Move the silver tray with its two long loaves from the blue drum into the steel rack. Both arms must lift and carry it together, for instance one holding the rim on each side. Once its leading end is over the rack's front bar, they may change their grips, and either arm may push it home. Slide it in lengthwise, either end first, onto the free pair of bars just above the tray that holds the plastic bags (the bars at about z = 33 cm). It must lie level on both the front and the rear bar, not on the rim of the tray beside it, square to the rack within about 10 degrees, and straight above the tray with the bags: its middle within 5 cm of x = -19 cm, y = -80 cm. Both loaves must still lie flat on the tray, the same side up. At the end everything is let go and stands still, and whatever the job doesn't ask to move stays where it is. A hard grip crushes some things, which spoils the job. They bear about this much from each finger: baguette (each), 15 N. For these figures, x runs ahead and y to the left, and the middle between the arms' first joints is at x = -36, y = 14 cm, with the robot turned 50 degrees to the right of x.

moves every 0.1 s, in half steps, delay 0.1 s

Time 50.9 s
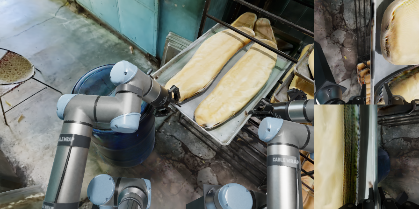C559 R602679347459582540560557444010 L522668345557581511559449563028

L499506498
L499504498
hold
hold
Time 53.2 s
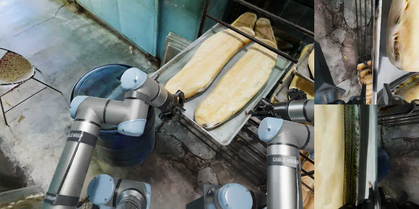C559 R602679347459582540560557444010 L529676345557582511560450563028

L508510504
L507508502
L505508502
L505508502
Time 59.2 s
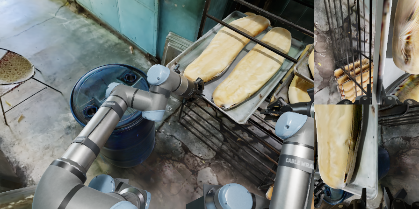C559 R606664337459582540560558444029 L556683372567571521552434555014

R502492489 L534498537508500493490
R502492489 L534498537508500493490
R503494490 L528498532506500494490
R502496493 L528500532507500495490
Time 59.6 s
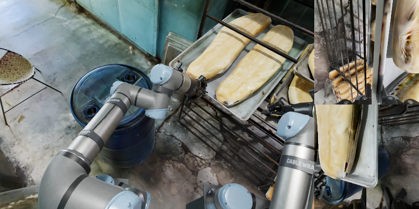C559 R606663336459582540560558444029 L560683376570568523550431553015

R502498495 L529500534505500496490
R501500496 L532502535
L532502537503500497490
L526502531
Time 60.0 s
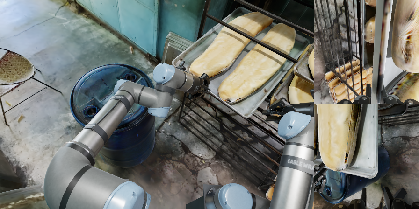C559 R606662335459582540560557444029 L563683380571566524549429552015

L526502531
L526504531504500499490
L519502525
L519502525
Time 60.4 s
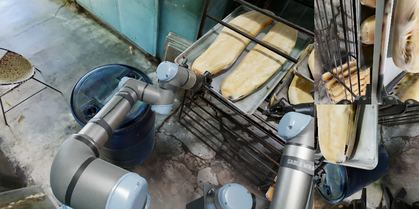C559 R606662335459582540560557444029 L567684384571565525548428551015

L519502525
L520502527
L520502527502500499490
L519502525
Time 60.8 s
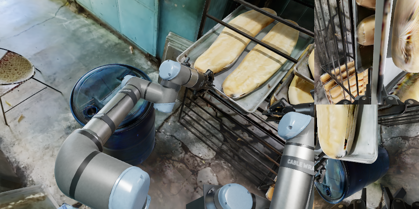C559 R606663335459582540560557444029 L569684386572565525548428550015

L517502524
L516502522
L516502520502498499490
L514502521
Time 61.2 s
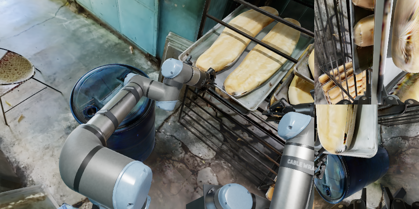C559 R606663335459582540560557444029 L572684389572565525547427550015

L513502519
L513502519
L510502518
L510502518502500499490
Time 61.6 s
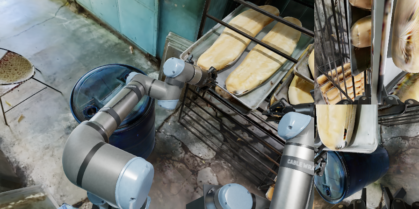C559 R606663335459582540560557444029 L573684391572564526547427550016

L510502516
L507502513
L507502513
L506502511
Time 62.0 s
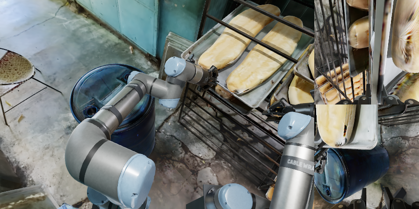C559 R606663335459582540560557444029 L575684392573564526546426549016

L505502509
L505502509
L505502509
L503502509
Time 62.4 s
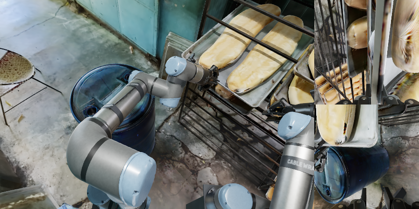C559 R606663335459582540560557444029 L576684393573563527546426549016

L503504508
L503504508
L503504508
L503504508
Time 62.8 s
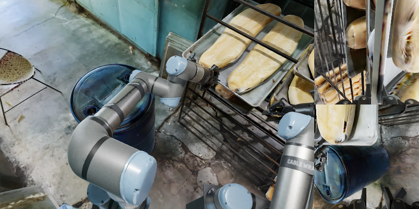C559 R606663335459582540560557444029 L576684394573563527546426549016

L503502508
L503502508
L503502508
L503502508
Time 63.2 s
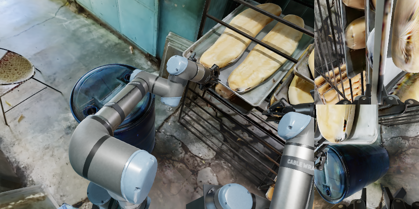C559 R606663335459582540560557444029 L577684394573563527546426549016

L501502508
L501504508
L501504508
L503504508
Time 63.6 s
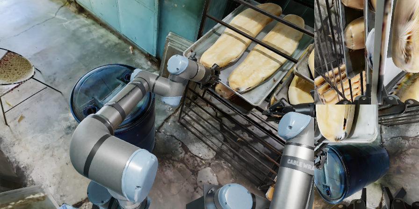C559 R606663335459582540560557444029 L578684395573563527546426549016

L500504506
L499504504
L499504504
L499504503
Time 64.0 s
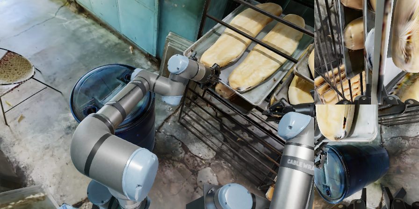C559 R606663335459582540560557444029 L578684396573563527546426549016

L499504503
L499504503
L497504503
L497504503
L497504503
L497504503
L497504503
L497504503
L497504503
L499504504
L500502506
L503502508
L503502509
L503502509
L503502509
L503504509
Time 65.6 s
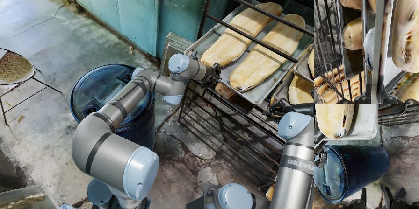C559 R606663335459582540560557444029 L579684396573563527546426549016

L503504509
L503504508
L503504508
L503504508
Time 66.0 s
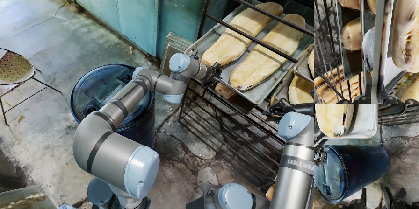C559 R606663335459582540560557444029 L579684397573563527546426549016

L503504508
L503504508
L503504508
L500500500
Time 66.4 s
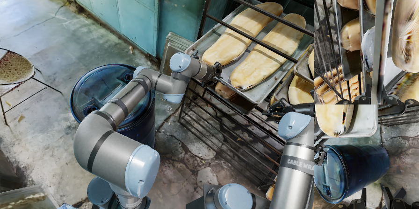C559 R606663335459582540560557444029 L580684398573563527546426549016

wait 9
L496504499
L496506499
L494506500
L494508500
L492508501
L492508501
L495508504
L498508505
L498506507
L498506507
L501506508
L501506508
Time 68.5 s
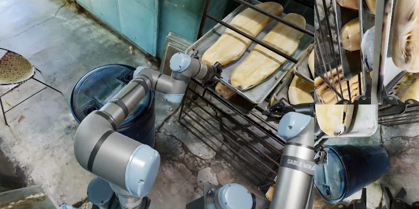C559 R606663335459582540560557444029 L580684398573563527546426549016

L500506506
L500506506
L500506506
L500504506
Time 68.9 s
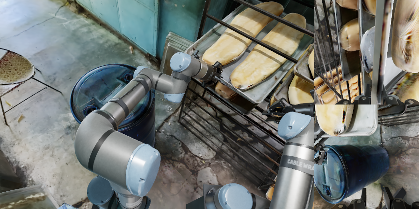C559 R606663335459582540560557444029 L581684398573563527546426549016

L500504506
L500504506
L500504506
L500506506
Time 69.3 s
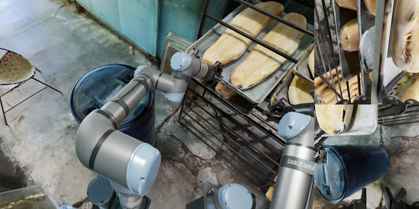C559 R606663335459582540560557444029 L581684399573563527546426549016

L500506506
L500506506
L500506506
L500504506
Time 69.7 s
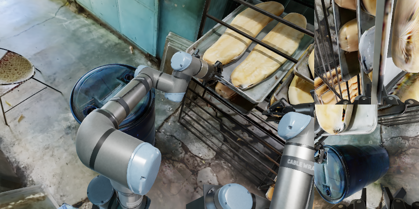C559 R606663335459582540560557444029 L581684399573563527546426549016

L500504506
L502504506
L502504506
L500500500
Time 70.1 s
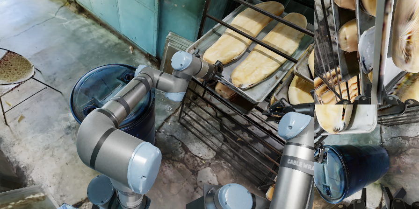C559 R606663335459582540560557444029 L582683399573563527546426549016

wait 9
L497504499
L496506499
L496508499
L494508500
L494508500
L494510500
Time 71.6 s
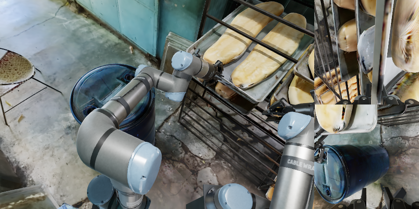C559 R606663335459582540560557444029 L582683399573563527546426549016

L494508502
L497508503
L498508505
L498508505
L500508506
L500506506
L500506506
L500506506
L500506506
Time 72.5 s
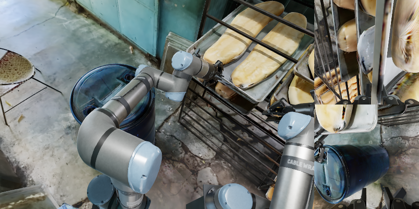C559 R606663335459582540560557444029 L582684400573563527546426549016

L500506506
L500506506
L500506506
L500506506
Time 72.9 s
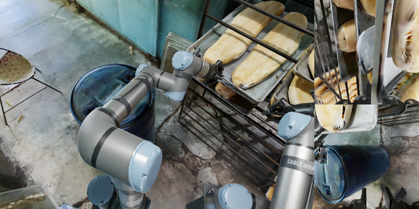C559 R606663335459582540560557444029 L582684400573563527546426549016

L500500500
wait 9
L497506499501500497490
L496508499
L496508499
